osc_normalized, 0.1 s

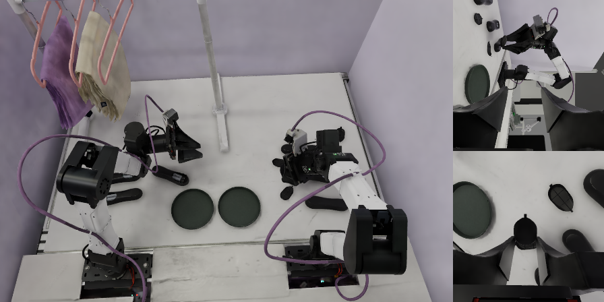R 247 -237 79, 39 53 -75, 59 -77 -24, 33. L 312 52 167, 8 -100 1, 0 1 100, 55. Camera -166 -26 967, 50 -1 -86, -5 -100 -1

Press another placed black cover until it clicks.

[0.014, -0.161, 0.009, -0.197, 0.013, 0.217, 0.47, 0.000, 0.000, 0.000, 0.000, 0.000, 0.000, -0.29]
